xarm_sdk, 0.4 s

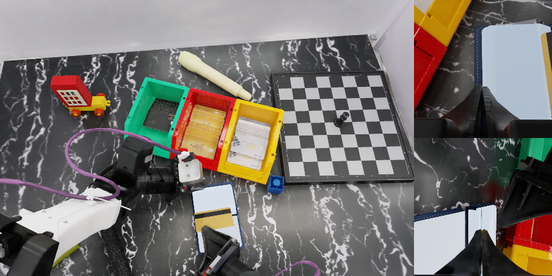R 219 -4 43, 60 72 -36, 47 5 88, 0. L 331 -2 27, 5 -91 -42, -100 -6 1, 0. Camera 133 -8 753, 40 -2 -91, -7 -100 -1
right.set_servo_cartesian([218.9, -4.1, 43.4, 112.2, -17.9, 133.2])
right.set_gripper_position(5)
left.set_servo_cartesian([331.3, -2.4, 27.1, 178.4, -65.4, -85.4])
left.set_gripper_position(0)

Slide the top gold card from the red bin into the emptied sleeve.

right.set_servo_cartesian([240.9, -5.6, 38.4, 110.4, -15.9, 133.9])
right.set_gripper_position(0)
left.set_servo_cartesian([326.4, 0.5, 21.2, 173.8, -64.2, -80.7])
